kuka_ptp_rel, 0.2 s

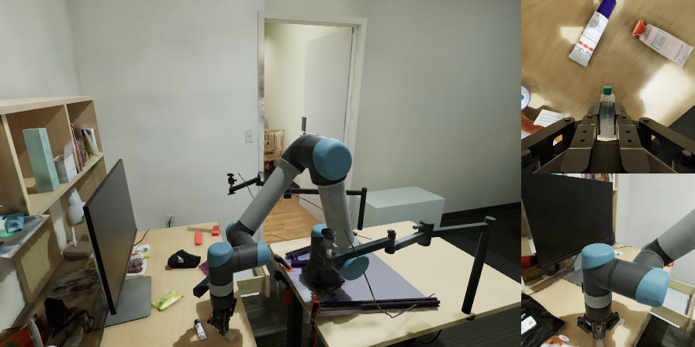R joints -175 -73 123 -140 -90 52, 457 177 47, -1 0 -100, -72 -69 1, 13. Camera 556 931 813, -27 -91 -30, -96 29 0

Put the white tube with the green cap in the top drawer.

PTP_REL {A1 0.00, A2 -1.23, A3 -0.40, A4 1.62, A5 0.00, A6 0.00}
GRIP(0.0)
